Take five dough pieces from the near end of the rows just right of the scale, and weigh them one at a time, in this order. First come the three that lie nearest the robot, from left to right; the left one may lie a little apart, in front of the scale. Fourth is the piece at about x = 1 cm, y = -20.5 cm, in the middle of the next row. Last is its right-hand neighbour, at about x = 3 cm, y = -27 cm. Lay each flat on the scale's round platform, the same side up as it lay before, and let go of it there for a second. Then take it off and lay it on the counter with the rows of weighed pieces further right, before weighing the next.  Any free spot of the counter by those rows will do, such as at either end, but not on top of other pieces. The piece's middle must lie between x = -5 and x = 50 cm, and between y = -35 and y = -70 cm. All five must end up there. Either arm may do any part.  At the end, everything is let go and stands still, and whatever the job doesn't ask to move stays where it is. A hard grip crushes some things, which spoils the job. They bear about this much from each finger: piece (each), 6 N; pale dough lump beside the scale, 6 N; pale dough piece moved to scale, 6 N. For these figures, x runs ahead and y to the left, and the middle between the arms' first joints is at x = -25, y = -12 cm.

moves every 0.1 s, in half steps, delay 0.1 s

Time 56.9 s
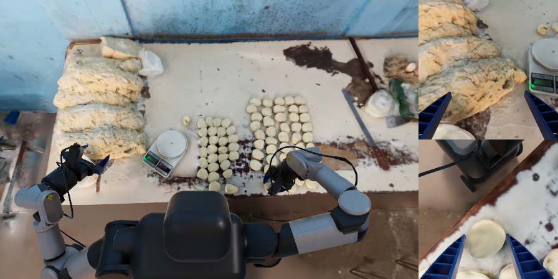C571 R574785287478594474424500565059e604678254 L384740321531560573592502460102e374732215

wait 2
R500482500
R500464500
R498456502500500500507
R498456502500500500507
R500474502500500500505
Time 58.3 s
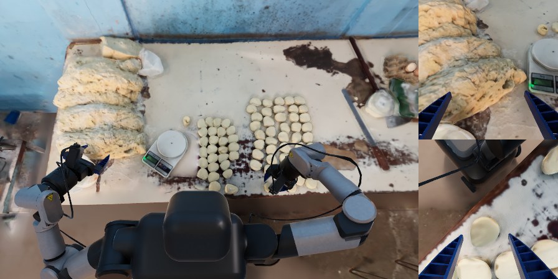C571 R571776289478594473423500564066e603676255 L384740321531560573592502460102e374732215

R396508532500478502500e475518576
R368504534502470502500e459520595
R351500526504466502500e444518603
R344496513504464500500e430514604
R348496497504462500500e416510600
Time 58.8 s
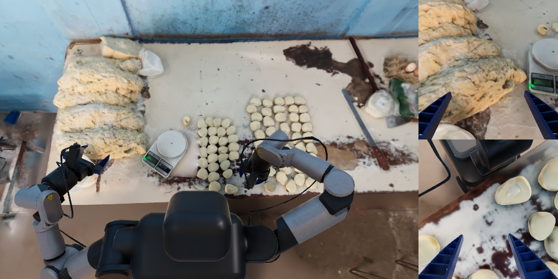C571 R539777295485594470410500545066e592680275 L384740321531560573592502460102e374732215

R357494484506464499500e409506588
R376494474506468499500e411502574
R399494468504472498500e418500556
R426496471504478498500e434500540
R456496480502486498500e458500522
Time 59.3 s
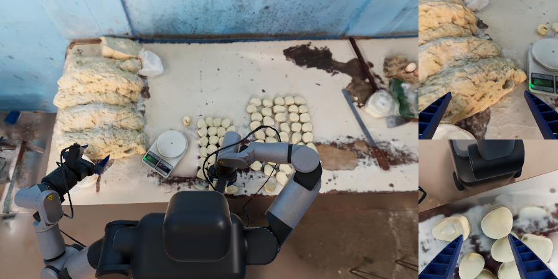C571 R512776290493595471403500523066e575681291 L384740321531560573592502460102e374732215

R481498492502494500500e483500508
R496500498
hold
hold
hold
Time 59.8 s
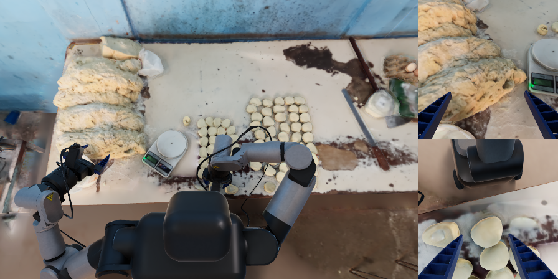C571 R508776288494596471402500518066e571681294 L384740321531560573592502460102e374732215

hold
R500512502500508500500
R500522502500516500500
R502528498498510500500
R504526498
R502528498
R500528498
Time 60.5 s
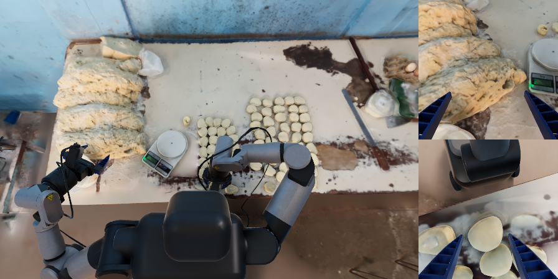C571 R508781289492596472403499525066e571684294 L384740321531560573592502460102e374732215

R500522496498500498495
R502516498500500498495
R502510500500500500495
R502506498498500500495
R500502498498500500495
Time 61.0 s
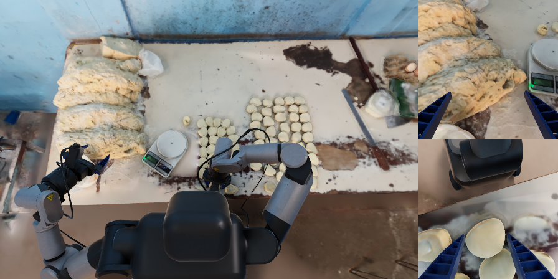C571 R508784289492596472403500525060e570686295 L384740321531560573592502460102e374732215

R500502498500500500495
R502502498500500500495
R502502498500500500495
R500500498500500500495
R500500498500500500495
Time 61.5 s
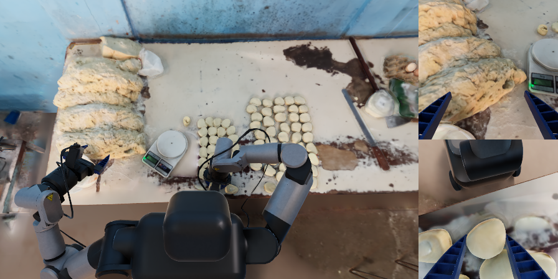C571 R508785288492596472403500525052e570686295 L384740321531560573592502460102e374732215

R500500500500500500495
R500500500500500500495
R500500500500500500495
R500500500500500500495
R500500500500500500495
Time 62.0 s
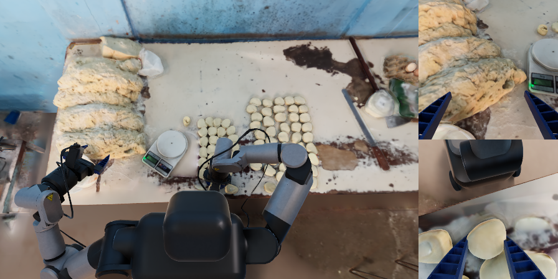C571 R508785288492596472403500525046e570686295 L384740321531560573592502460102e374732215

R500500500500500500495
R500500500500500500495
R500482500500500500508
R500464500
R500454504
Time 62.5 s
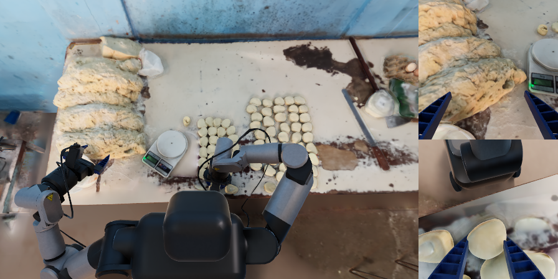C571 R508783288492595471403500525045e571685294 L384740321531560573592502460102e374732215

R500454504
R500454504
R498454502
R498472502
R500490502
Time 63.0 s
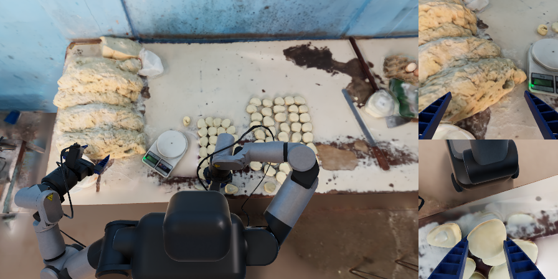C571 R508772288492596471403500525045e572679293 L384740321531560573592502460102e374732215

hold
hold
R495498506500502498500e496500504
R484500523502512498500e485502509
R464502545502526498500e472504515
R446504565504538498500e458508520
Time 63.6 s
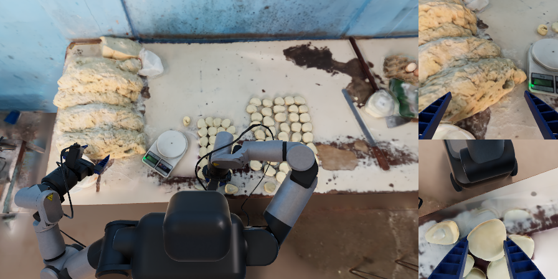C571 R505772292491596473406501534045e568679294 L384740321531560573592502460102e374732215

R430504580504548498500e445510525
R419504589504554498500e435512526
R411502594504560498500e425514525
R404500595504564500500e419516522
R403498593504566502500e418516516
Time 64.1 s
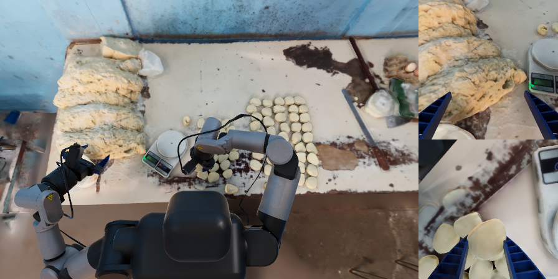C571 R487773312483597482431501573045e555682299 L384740321531560573592502460102e374732215

R403498587502566502500e416516512
R408496578502562504500e419516506
R417494568501556506500e428516501
R430494558499550506500e436514498
R441494545499542506500e444512497
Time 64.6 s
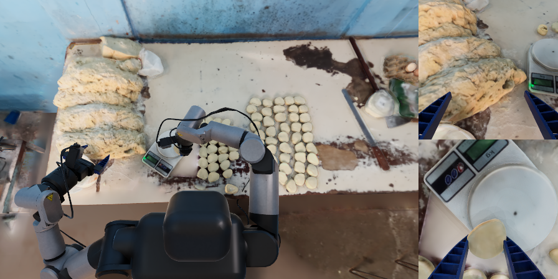C571 R464772333473596496486500599045e536686301 L384740321531560573592502460102e374732215

R455494532500530504500e458508496
R472496519500518502500e472506497
R487498507500508502500e488502499
R498498502
hold
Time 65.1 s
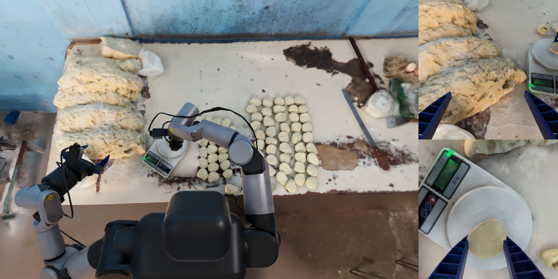C571 R458772338471596500501500600045e529688301 L384740321531560573592502460102e374732215

hold
hold
R500506500
R500510500
R500512500
R500514500
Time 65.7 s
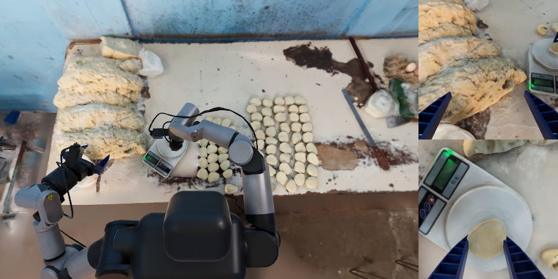C571 R458773338470596501501500600045e529688301 L384740321531560573592502460102e374732215

R500512500
R500510500
R500510500
R500508500500498500525
R500506500500498500525
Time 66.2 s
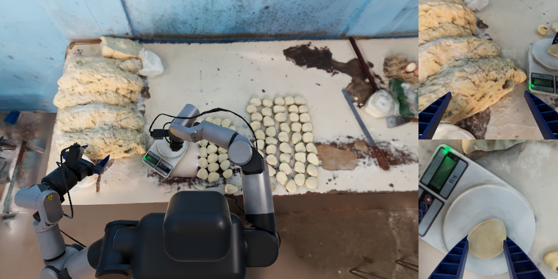C571 R458775338470596500501500600055e528689301 L384740321531560573592502460102e374732215

R498502500500500500515
hold
hold
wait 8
R500500500500500500495
R500500500500500500495
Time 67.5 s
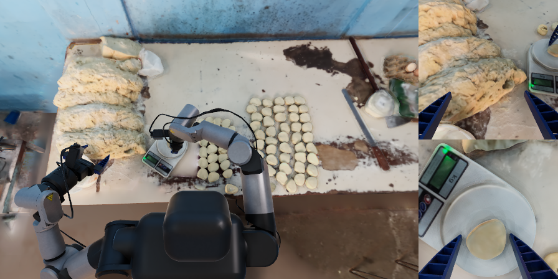C571 R458775338470596500501500600069e528690301 L384740321531560573592502460102e374732215

R500500500500500500495
R500500500500500500495
R500500500500500500495
R500500500500500500495
R500500500500500500495
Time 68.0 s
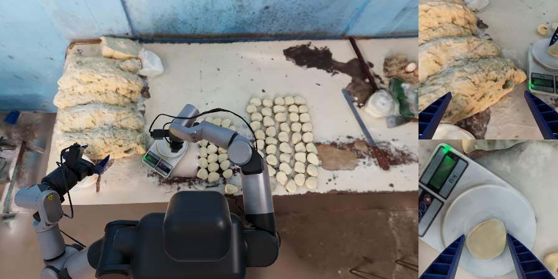C571 R458775338470596500501500600060e528690301 L384740321531560573592502460102e374732215

R500500500500500500495
R500500500500500500495
R500500500500500500495
R500500500500500500495
R500500500500500500495
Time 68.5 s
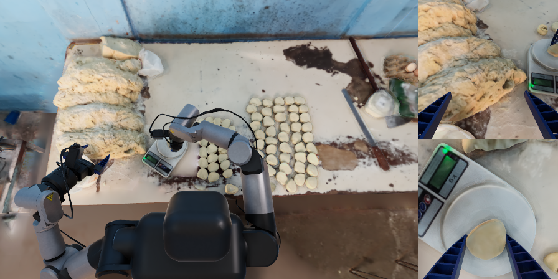C571 R458775338470596500501500600052e528690301 L384740321531560573592502460102e374732215

R500500500500500500495
R500500500500500500495
R500500500500500500495
R500500500500500500495
R500500500500500500495
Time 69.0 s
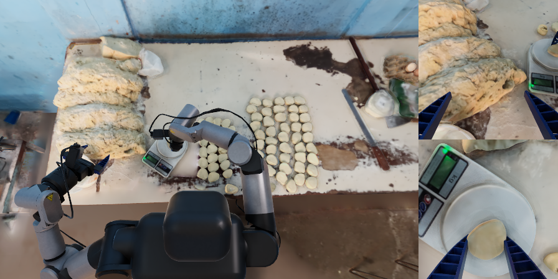C571 R458775338470596500501500600046e528690301 L384740321531560573592502460102e374732215

R500500500500500500495
R500500500500500500495
R500490500500500500508
R500480500
R500474500
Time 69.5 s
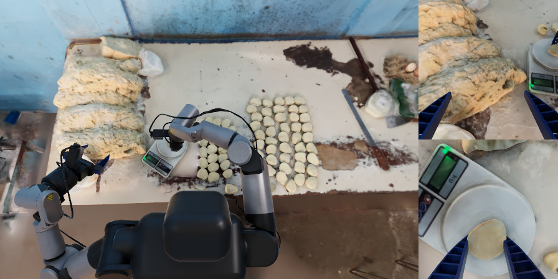C571 R458774338471596501501500600046e528689301 L384740321531560573592502460102e374732215

R500472498
R500482498
R500492500
hold
hold
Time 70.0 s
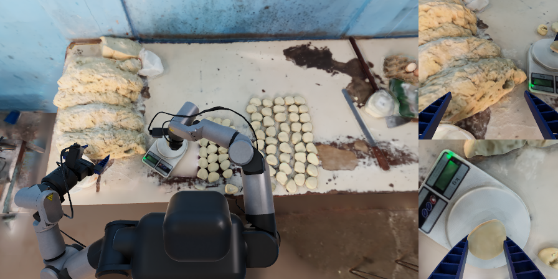C571 R458771338471596501501500600046e529687301 L384740321531560573592502460102e374732215

hold
R506498499e504500500
R522500504e518498502
R545502510e538498504
R569506517e560498506
R589508517e578496503
R606510510e595494497
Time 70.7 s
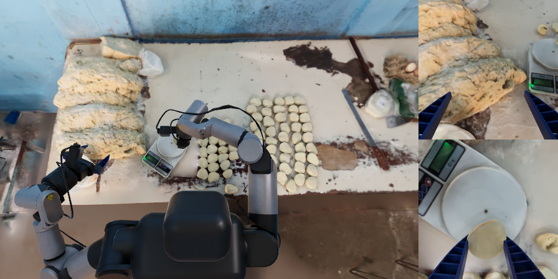C571 R470771341470595500501500600046e541686301 L384740321531560573592502460102e374732215

R622514502e610494488
R633516493e619494477
R641516479500500500500e624492466
R644518464e625492452
R643518449e622490439
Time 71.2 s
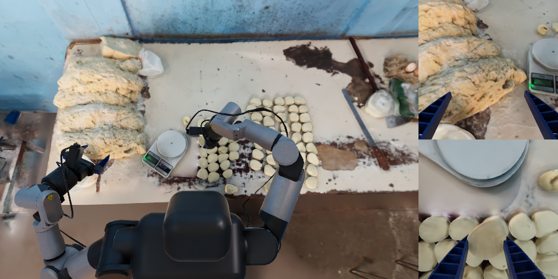C571 R503774338470595501500499600046e568684294 L384740321531560573592502460102e374732215

R635516437e613488428
R626512424e604486418
R615510415e593484412
R599508411e579482409
R585506412e563482412
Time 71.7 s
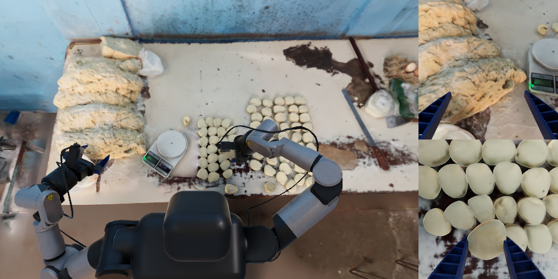C571 R534776320470595501501499600046e593680275 L384740321531560573592502460102e374732215

R568502416e550482416
R553500425e537484427
R538500437e526486440
R527500452e516488455
R515500469e508494475
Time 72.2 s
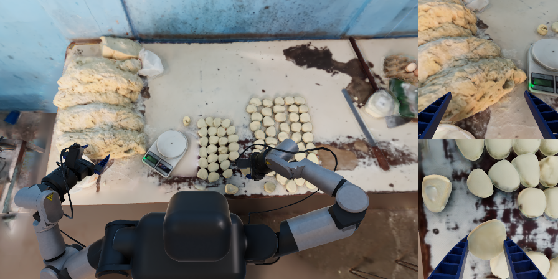C571 R546776303470595501501499600046e602677259 L384740321531560573592502460102e374732215

R505500486e503498492
hold
hold
hold
hold
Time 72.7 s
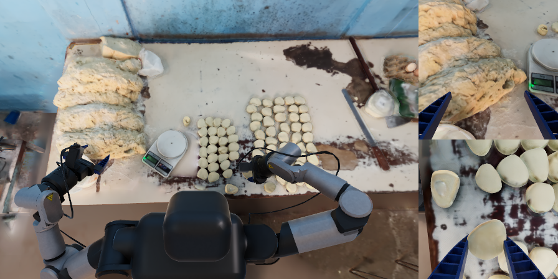C571 R547776302470595501501500600046e603676256 L384740321531560573592502460102e374732215

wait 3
R500510500
R500522500
R500528498
R500526498
R500526498
R500528498
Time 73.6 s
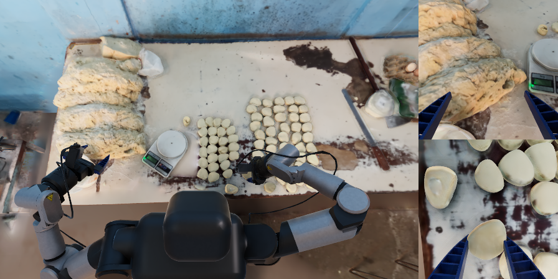C571 R547781302470595501500499600046e603678258 L384740321531560573592502460102e374732215

R502522498
R502516498
R500508500498502498517
R500504500498502498517
R500502500498500500511
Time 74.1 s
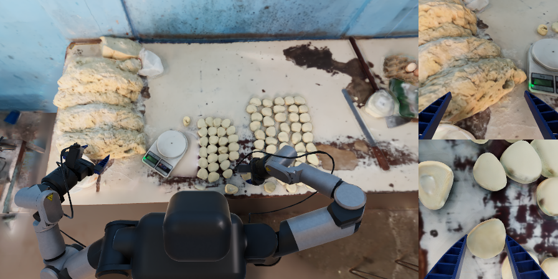C571 R547785302471596501501500600056e603679260 L384740321531560573592502460102e374732215

hold
hold
hold
hold
R500486500
R500472500
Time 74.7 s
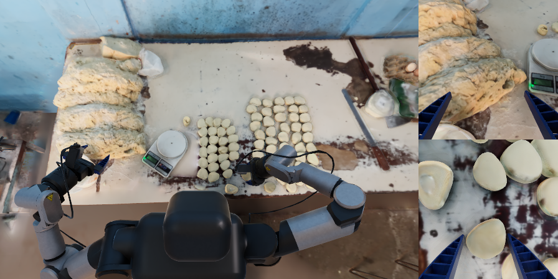C571 R547784301471596500501501600062e603679260 L384740321531560573592502460102e374732215

R500462504502500500511
R498460504502498500511
R498476504502498500507
R500490504
hold
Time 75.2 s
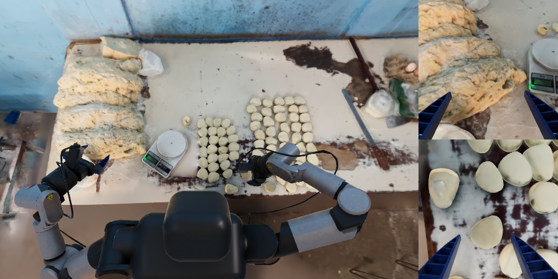C571 R547778301471596500501501600073e603677258 L384740321531560573592502460102e374732215

hold
R494498499502494500500e500500502
R482498494502480500500e495502514
R469500485500460500500e489506529
R458500476500442498500e484510543
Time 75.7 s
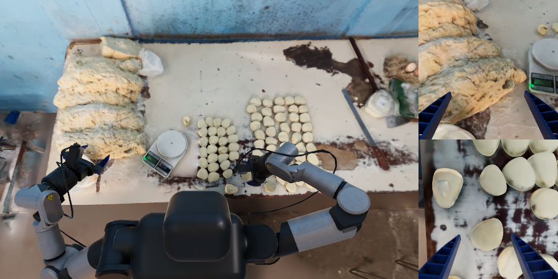C571 R544778300471596496486500599073e601677261 L384740321531560573592502460102e374732215

R452500473500430498500e477510550
R449496471500422500500e471510555
R449494467500416500500e466508557
R455494468500414500500e462508557
R461492468500418502500e461506553
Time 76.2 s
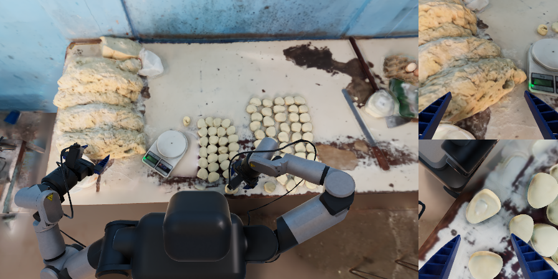C571 R533777291482596478423500564073e595679273 L384740321531560573592502460102e374732215

R469492471500426502500e464504545
R476492474498436500500e466502539
R482494480498450500500e471502529
R489496491500472502500e482500516
R494496497500490502500e493498505
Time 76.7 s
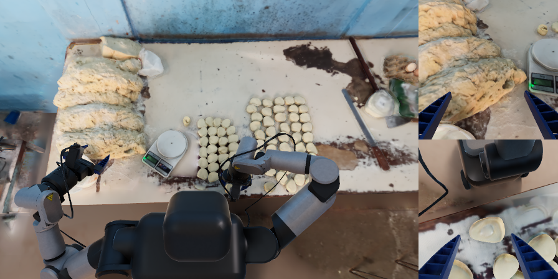C571 R528776286494596471402500519073e588680282 L384740321531560573592502460102e374732215

R498498498
hold
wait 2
R500512498
R500522498
R500526496
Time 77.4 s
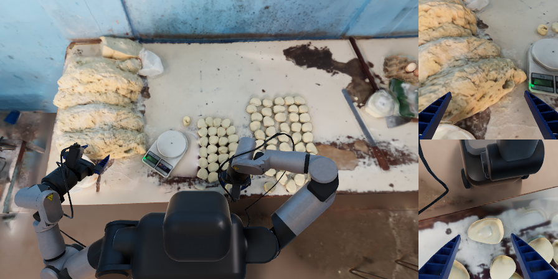C571 R528778286494596471402499518073e587681283 L384740321531560573592502460102e374732215

R500526498
R500526500
R500526500
R500522500500500498495
R500516498500500498495
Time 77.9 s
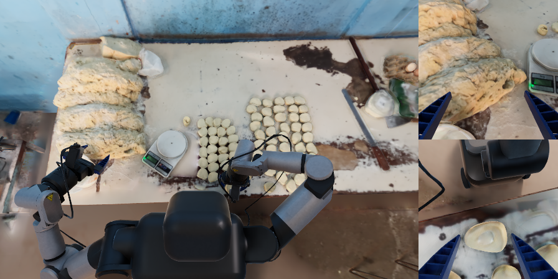C571 R528784285495596471402500518072e586684284 L384740321531560573592502460102e374732215

R500508498500502500495
R500504500500502500495
R500502500500502500495
R500502500500500500495
R500502500500500500495
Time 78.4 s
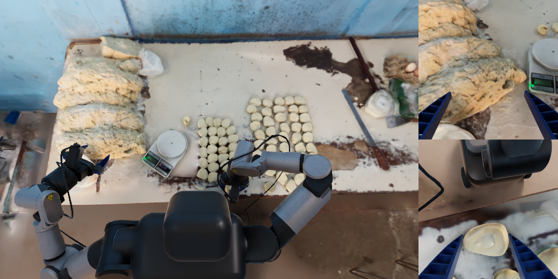C571 R528785285495596472402500518064e586685284 L384740321531560573592502460102e374732215

R500500500500500500495
R500500500500500500495
R500500500500500500495
R500500500500500500495
R500500500500500500495
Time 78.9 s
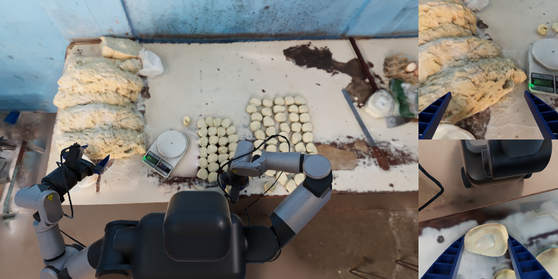C571 R528785285495596472402500518057e586685284 L384740321531560573592502460102e374732215

R500500500500500500495
R500500500500500500495
R500500500500500500495
R500500500500500500495
R500500500500500500495
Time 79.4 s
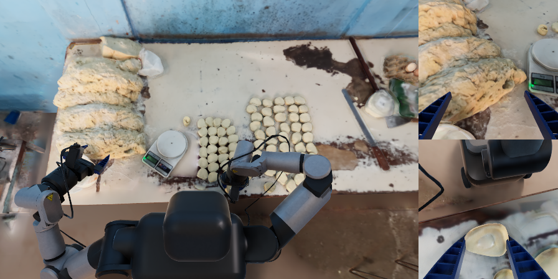C571 R528785285495596472402500518053e586684284 L384740321531560573592502460102e374732215

R500482500500500500508
R500466500
R500458504
R500458504
R500474504
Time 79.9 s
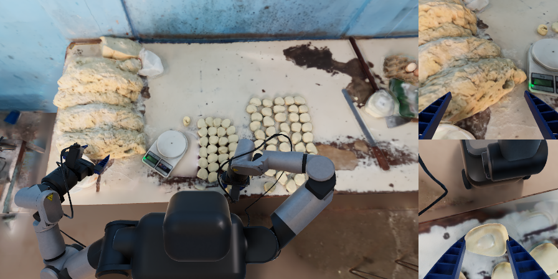C571 R528778285495596471402500518053e586682283 L384740321531560573592502460102e374732215

R500490504
hold
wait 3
R495498506500504500500e498500502
R486500521500512500500e489502511
R470502543502522498500e474504524
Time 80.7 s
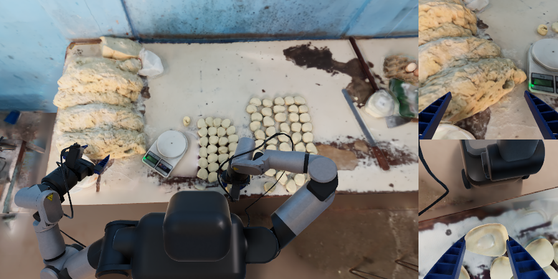C571 R527776287494596471402500521053e585681284 L384740321531560573592502460102e374732215

R452502562504534496500e459504534
R434502576504542496500e446506543
R421500587504548496500e431506548
R409498594504554496500e421506547
R398494597504558496500e411504546
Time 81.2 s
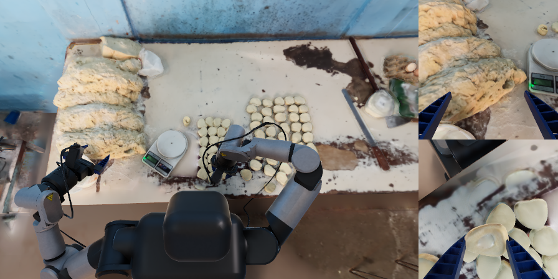C571 R512776304488597477416502554053e574682292 L384740321531560573592502460102e374732215

R390490596504560498500e404504539
R383486593504562500500e400502533
R382484583504562502500e399502525
R382482575504558504500e400502517
R389482564502554504500e405504509
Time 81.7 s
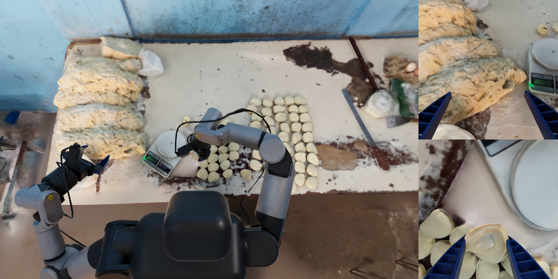C571 R483773326478597489458501591053e550682300 L384740321531560573592502460102e374732215

R397482552502550504500e411504504
R408482541501542506500e424502497
R423482531501534506500e438502494
R448488523502526504500e454502494
R467494513500516504500e472502495
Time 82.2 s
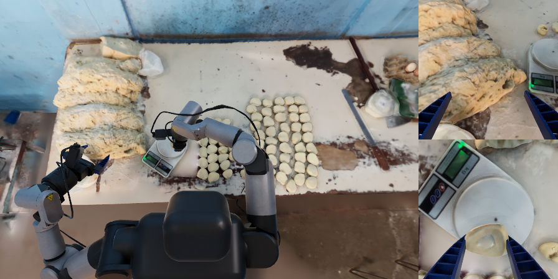C571 R459768337471596499498500600053e531683301 L384740321531560573592502460102e374732215

R487498507500506502500e488502499
R499502506
hold
hold
hold
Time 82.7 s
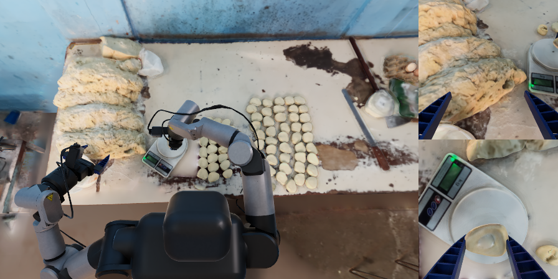C571 R458767338470595500501500600053e528683300 L384740321531560573592502460102e374732215

hold
R500510500
R500518500
R500524500
R500522500
R500514500
R500512502
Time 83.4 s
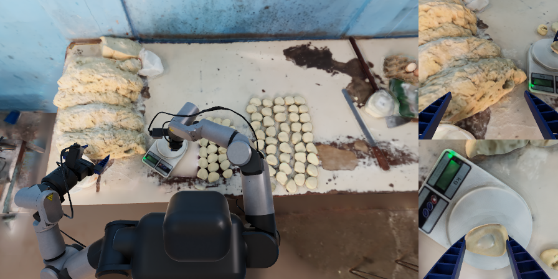C571 R457772337470596500501500600053e528686301 L384740321531560573592502460102e374732215

R502512502
R502512500
R500512500
R500508500
R500508500
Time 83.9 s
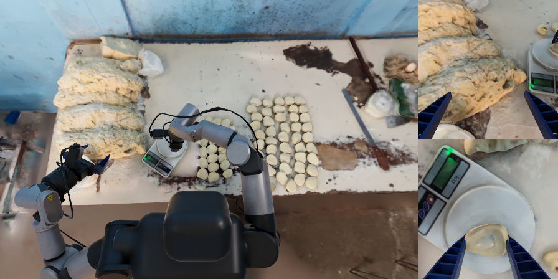C571 R458774338470596500501500600053e528687301 L384740321531560573592502460102e374732215

R502510502
R500508502500500500524
R500504502500500500524
R500502500500502500515
hold
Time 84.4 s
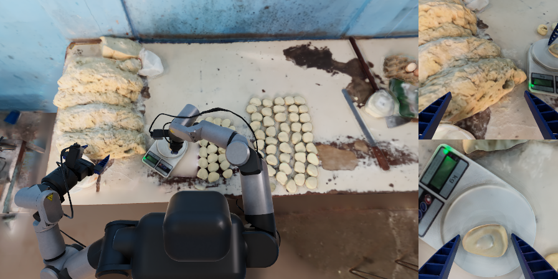C571 R457775338470595500501500600075e527688301 L384740321531560573592502460102e374732215

hold
hold
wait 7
R500500500500500500495
R500500500500500500495
R500500500500500500495
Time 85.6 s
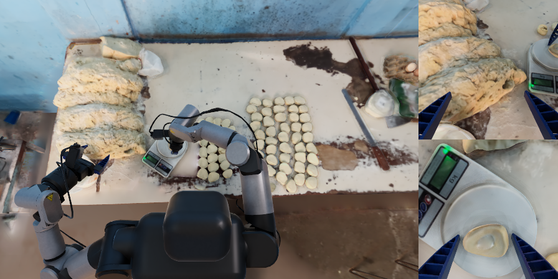C571 R458775338470596500501500600074e527688301 L384740321531560573592502460102e374732215

R500500500500500500495
R500500500500500500495
R500500500500500500495
R500500500500500500495
R500500500500500500495
